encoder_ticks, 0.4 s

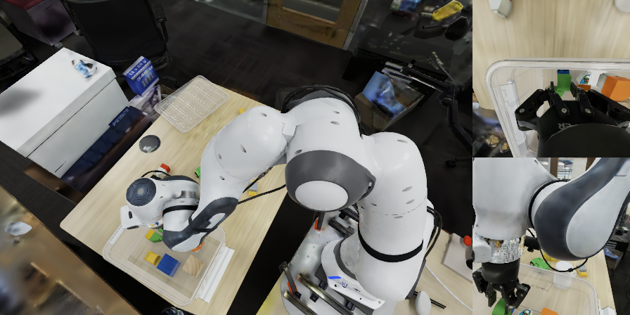R joints 2 31 24 -118 -26 152 -54, 552 274 61, 12 3 -99, -98 -17 -12, 44. Camera 203 311 939, 31 -40 -86, -79 -61 0
2075,2398,2319,704,1750,3778,1432,44

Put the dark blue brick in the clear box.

2038,2342,2357,672,1777,3751,1414,45
